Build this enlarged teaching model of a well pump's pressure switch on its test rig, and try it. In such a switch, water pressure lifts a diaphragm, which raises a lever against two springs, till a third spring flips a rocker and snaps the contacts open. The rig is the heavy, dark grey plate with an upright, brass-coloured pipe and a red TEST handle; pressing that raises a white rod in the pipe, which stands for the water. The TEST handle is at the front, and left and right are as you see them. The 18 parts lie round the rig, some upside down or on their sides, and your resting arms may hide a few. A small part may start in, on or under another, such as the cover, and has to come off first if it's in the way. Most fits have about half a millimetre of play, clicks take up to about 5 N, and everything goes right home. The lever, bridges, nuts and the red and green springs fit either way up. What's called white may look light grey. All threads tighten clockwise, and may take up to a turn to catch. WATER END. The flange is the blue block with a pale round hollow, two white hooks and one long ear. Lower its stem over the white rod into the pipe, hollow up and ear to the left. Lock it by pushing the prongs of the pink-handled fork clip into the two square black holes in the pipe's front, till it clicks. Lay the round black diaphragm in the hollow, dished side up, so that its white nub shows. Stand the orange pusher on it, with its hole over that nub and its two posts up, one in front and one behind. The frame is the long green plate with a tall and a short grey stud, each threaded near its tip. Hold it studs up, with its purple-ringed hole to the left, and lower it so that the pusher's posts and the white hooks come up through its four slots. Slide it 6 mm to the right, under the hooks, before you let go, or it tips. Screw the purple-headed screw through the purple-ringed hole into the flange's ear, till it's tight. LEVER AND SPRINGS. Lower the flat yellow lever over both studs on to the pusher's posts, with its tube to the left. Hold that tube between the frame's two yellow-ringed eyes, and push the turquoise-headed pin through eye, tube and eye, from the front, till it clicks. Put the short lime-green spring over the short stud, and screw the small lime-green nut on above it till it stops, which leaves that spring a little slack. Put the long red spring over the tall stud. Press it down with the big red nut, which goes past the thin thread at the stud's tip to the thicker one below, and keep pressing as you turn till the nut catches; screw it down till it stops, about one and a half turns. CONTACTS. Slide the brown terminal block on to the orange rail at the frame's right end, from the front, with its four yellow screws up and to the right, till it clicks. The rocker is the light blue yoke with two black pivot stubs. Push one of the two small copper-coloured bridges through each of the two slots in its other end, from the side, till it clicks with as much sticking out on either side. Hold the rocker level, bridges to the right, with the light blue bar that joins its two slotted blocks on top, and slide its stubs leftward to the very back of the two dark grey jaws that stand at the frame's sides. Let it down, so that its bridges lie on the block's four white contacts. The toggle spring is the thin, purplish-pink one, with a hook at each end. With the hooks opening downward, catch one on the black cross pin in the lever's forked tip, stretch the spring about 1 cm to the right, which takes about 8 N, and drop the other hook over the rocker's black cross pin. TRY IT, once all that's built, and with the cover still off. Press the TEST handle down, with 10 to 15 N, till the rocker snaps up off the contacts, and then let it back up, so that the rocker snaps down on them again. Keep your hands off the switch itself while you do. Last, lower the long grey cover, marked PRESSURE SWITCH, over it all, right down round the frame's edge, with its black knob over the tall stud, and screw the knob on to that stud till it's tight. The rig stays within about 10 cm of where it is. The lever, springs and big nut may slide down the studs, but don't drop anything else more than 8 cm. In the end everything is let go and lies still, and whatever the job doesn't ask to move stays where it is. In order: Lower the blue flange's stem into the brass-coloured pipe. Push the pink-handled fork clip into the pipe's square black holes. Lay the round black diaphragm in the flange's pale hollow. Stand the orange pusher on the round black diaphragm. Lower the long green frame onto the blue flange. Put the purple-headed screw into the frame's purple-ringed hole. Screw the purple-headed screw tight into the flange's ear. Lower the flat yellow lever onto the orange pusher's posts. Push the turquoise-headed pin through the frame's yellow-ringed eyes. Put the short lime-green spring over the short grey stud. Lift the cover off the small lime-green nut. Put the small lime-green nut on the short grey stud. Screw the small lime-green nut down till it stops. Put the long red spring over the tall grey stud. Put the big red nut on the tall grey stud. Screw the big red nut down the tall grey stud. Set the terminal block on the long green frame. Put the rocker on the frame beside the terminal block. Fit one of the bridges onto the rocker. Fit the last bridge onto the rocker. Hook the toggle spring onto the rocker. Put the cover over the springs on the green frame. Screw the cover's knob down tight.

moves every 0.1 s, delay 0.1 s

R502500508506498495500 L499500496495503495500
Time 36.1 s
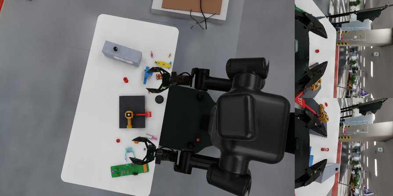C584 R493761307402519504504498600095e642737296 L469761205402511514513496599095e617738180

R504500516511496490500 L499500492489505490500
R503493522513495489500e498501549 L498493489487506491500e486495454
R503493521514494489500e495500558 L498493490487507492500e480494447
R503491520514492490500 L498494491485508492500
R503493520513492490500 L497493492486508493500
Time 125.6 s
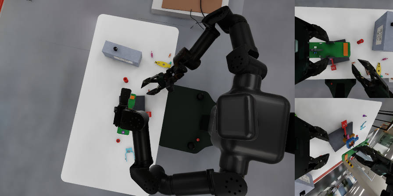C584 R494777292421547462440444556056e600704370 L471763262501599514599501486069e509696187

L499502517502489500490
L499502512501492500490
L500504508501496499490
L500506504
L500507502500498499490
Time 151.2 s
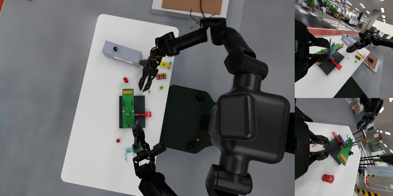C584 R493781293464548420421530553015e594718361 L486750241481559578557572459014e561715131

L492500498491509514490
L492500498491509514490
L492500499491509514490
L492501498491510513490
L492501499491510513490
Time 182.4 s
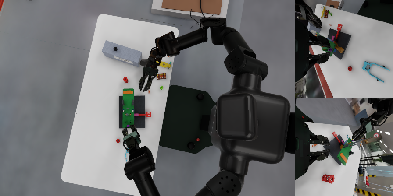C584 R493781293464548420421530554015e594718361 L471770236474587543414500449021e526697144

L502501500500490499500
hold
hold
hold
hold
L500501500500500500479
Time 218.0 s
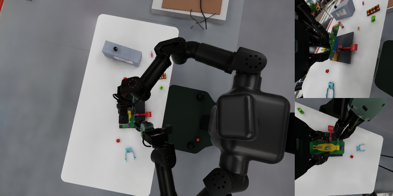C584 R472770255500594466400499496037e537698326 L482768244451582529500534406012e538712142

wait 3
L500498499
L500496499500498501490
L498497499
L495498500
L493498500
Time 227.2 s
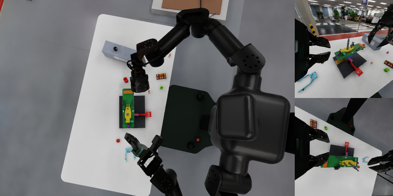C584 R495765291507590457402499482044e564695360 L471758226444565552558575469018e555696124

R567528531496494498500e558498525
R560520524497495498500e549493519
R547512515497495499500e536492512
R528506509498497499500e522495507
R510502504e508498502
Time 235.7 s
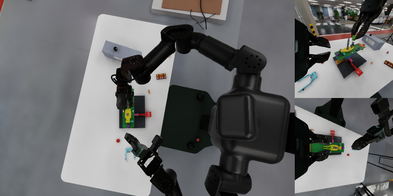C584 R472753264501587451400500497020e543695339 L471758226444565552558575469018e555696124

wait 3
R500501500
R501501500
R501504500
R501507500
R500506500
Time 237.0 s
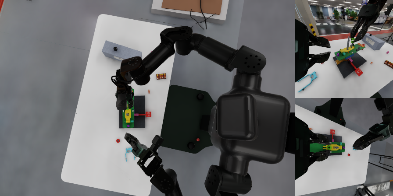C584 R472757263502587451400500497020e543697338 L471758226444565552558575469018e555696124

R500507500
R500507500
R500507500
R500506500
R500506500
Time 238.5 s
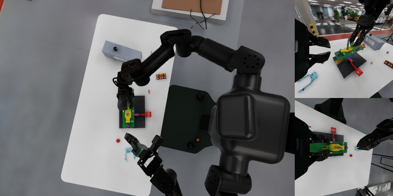C584 R472767264502587451400500497020e544701337 L471758226444565552558575469018e555696124

hold
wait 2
R500500500499500500514
R500500500499500500507
R499499500499500500505
hold
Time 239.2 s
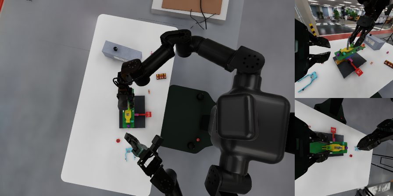C584 R472767263502587450400500497026e544702337 L471758226444565552558575469018e555696124

hold
hold
R500487508501502500500
R500474516501503499500
R497475517503509499500
R497485515505515498500
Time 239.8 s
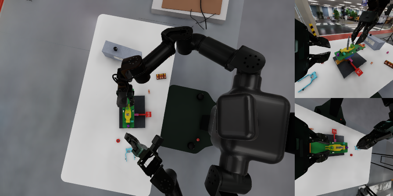C584 R472761268500587451400502503026e545699339 L471758226444565552558575469018e555696124

R500489515505516497500
R498489519505516498500
R496490523504517499500
R497491525504517498500
R497492529504517498500
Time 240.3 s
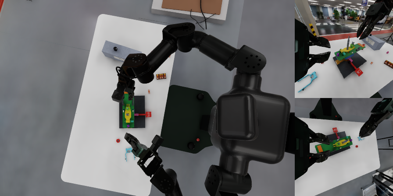C584 R470757279491592461406505534026e545696342 L471758226444565552558575469018e555696124

R496492530504517499500
R496494533503517500500
R497495533503517500500
R499498520501510500500
R498498519501509501500
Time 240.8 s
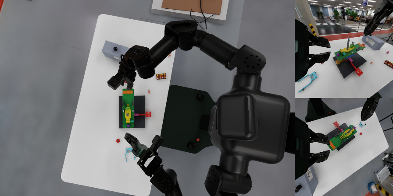C584 R469754295483594472420504560026e546695344 L471758226444565552558575469018e555696124

R497500530502515500500
R497499524502511500500
R495496527502511501500
R497501531502514501500
R496500530502512501500
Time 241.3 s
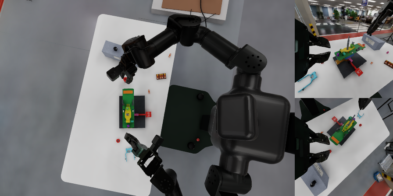C584 R467754307476595479436501576026e548691348 L471758226444565552558575469018e555696124

R496500527501512501500
R497502531501515501500
R497501528501512501500
R497503525500511502500
R497506530500514502500
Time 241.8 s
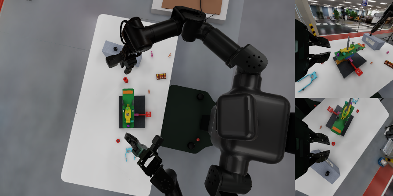C584 R465755322470595487454497589026e551689352 L471758226444565552558575469018e555696124

R499506525500512501500
R499506523500512502500
R498509529500515503500e511505508
R500508522499511501500e509497509
R500510525500512501500
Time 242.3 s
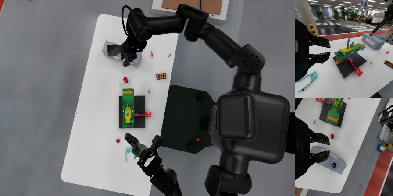C584 R464758335464593495477496597026e555693355 L471758226444565552558575469018e555696124

R497511527500516504500
R500518532499518504500
R500519527499517504500e517507510
R501512516499510502500e511500508
R503514514501508501500
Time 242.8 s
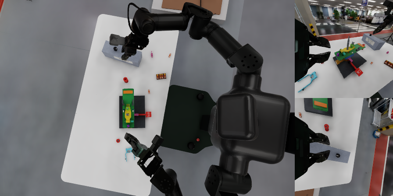C584 R462764348458590505504497600026e562696359 L471758226444565552558575469018e555696124

R498513512500511504500
R502515511499510503500
R501509507499505502500
R500507504499505502500
R499507504500506502500
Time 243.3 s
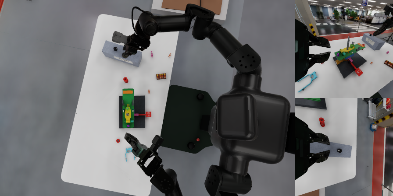C584 R462769354454588511519498598026e566700360 L471758226444565552558575469018e555696124

R501509503499505501500
R500507503499504502500
R500507503500504502500
R501507504500504501500
R500507503499504501500
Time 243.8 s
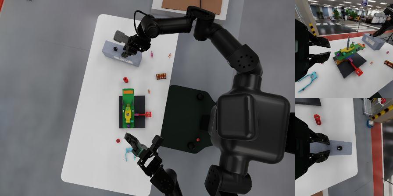C584 R462773356453587514528499596026e569703360 L471758226444565552558575469018e555696124

R500504502500503501500
R502504500
R502504499
R502504499
R502504499
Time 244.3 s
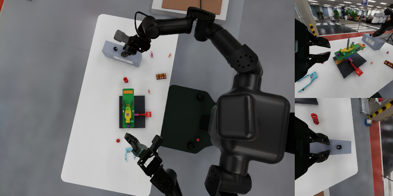C584 R461773357452586516531500595026e569704360 L471758226444565552558575469018e555696124

R502504499
R502504499
R502504499
R502504499
R502504499500500499540
R502504499500500499540
R502503500500500499540
R500499499500500500540
R498498499500500501530
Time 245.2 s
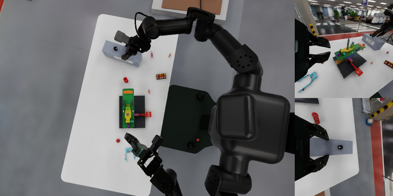C584 R462775357453587516531500595065e569704360 L471758226444565552558575469018e555696124

R498498499500500501519
R499498500500500500508
hold
hold
hold
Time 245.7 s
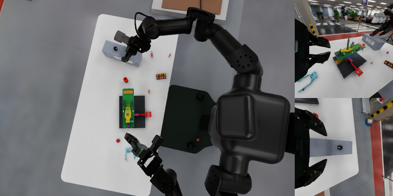C584 R462774357453587516531500595095e569704360 L471758226444565552558575469018e555696124

hold
R496507501
R493512502
R495512502
R495510502
R495508502
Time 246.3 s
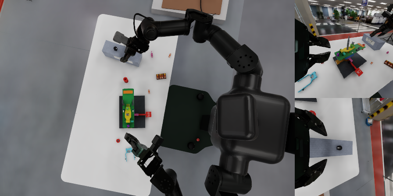C584 R460778357452587516531500595095e567705358 L471758226444565552558575469018e555696124

R497508501
R497506501
R497507501
R496507501
R497507502
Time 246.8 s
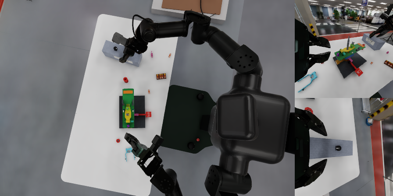C584 R458781357452587516531500595095e565706357 L471758226444565552558575469018e555696124

R499503501
hold
hold
hold
R500500500500500501460
R500500500500500501460
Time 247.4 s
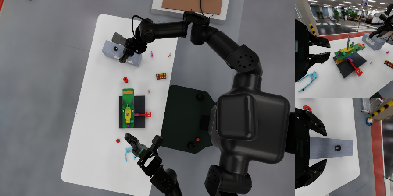C584 R457782358452586516531500595093e565706356 L471758226444565552558575469018e555697124

R501501501500500500460
R500500501500500500460
R500500501500500500460
R500500500500500500460
hold
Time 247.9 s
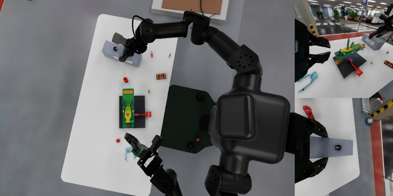C584 R457783358452586515531500595078e565706356 L471758226444565552558575469018e555697124

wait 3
R500483500
R500465500
R498468516
R501484530500501502490
R505496528
R504500526
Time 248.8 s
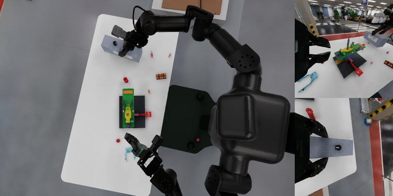C584 R458773364452586516532500595078e566701359 L471758226444565552558575469018e555697124

R504502530500501500490
R507504539500503500490
R504503524
R505503524
R504503528500501500490
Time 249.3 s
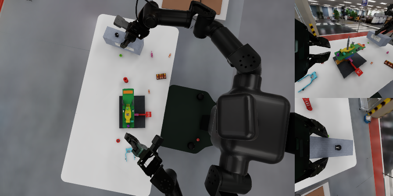C584 R460775378452586516533501594078e567699361 L471758226444565552558575469018e555697124

R506503533501503500490
R504503525
R503505519
R502506515
R502506511
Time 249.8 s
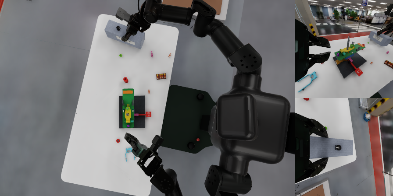C584 R462777389452586517535501594078e567697362 L471758226444565552558575469018e555697124

R501505508
R500502504
R499503501
R498505499
R499508499
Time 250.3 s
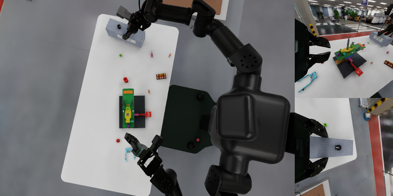C584 R463779393452586517535501594078e566697362 L471758226444565552558575469018e555697124

R499509499
R500507499
R500503498
hold
hold
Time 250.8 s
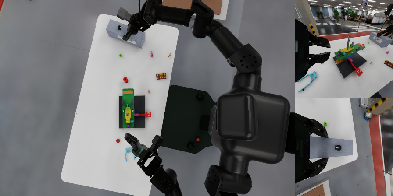C584 R463782393452586517535500594078e565698361 L471758226444565552558575469018e555697124

hold
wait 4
R499500500500501500514
R499500500500501500512
R499500500500500500510
R500500500500500500505
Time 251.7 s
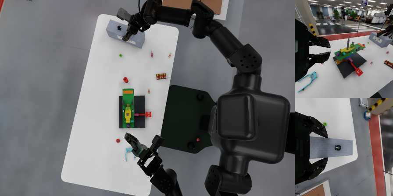C584 R462782393452586517535501593086e566698361 L471758226444565552558575469018e555697124

hold
hold
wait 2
R506485497
R513469495
R508454500
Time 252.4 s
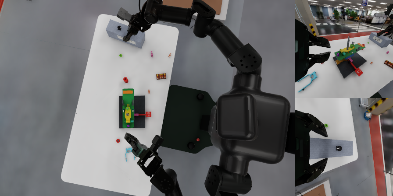C584 R464781392453586517536501593090e567697362 L471758226444565552558575469018e555697124

R502449500
R497466500
R498488503
R502501501
R502501501
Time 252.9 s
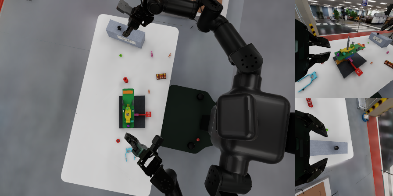C584 R465764391452586517535501593090e571692366 L471758226444565552558575469018e555697124

R502501502
R502500502
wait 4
R499500498e498499499
R494500493500498500500e496498499
R488500484499496501500e494497498
R483501476499495502500e493496497
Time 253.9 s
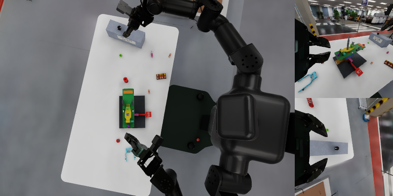C584 R465764390452586517534501594090e570691366 L471758226444565552558575469018e555697124

R482503469500493502500e492495497
R480503464500491501500e490493496
R481505461499490501500e488491495
R482505461499490501500e489490496
R487508463500491500500e489489496
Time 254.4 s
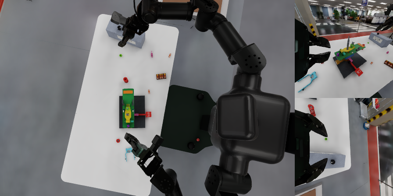C584 R456765374448585508521503598090e566688364 L471758226444565552558575469018e555697124

R488509463500491501500e489488496
R493511467500491500500e490487496
R498512473501491499500e491486496
R501512479501492499500e492485497
R504512485501494498500e493484497
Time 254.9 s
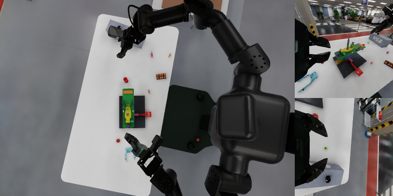C584 R452770358446584501507504600090e561682362 L471758226444565552558575469018e555697124

R507512492501495498500e494484497
R508510497502496499500e496485498
R510510504502498498500e497486499
R509508505501498498500e497487498
R508505508e498488499
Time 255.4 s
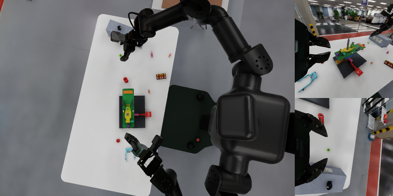C584 R456776355449586498499502600090e559674361 L471758226444565552558575469018e555697124

R507504508502499499500e499490499
R506503506e499493499
R502501502e499495499
Re499498499
R499499498
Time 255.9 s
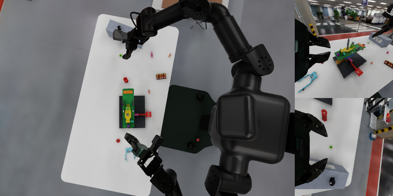C584 R459778359450587499498500600090e558670361 L471758226444565552558575469018e555697124

R498498497
R498499497
R499499498
hold
hold
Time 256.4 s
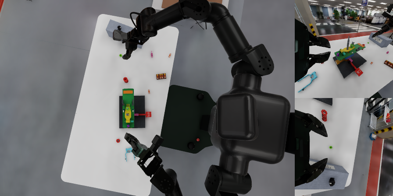C584 R459778359450587499498500600090e558671361 L471758226444565552558575469018e555697124

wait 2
R500510499
R500518499
R502522500
R501513502
R501510502
R500510501
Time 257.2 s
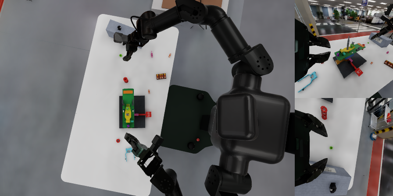C584 R458784358450586498498501600090e556674360 L471758226444565552558575469018e555697124

R501511500
R501509501
R501508501
R501509501
R501509501
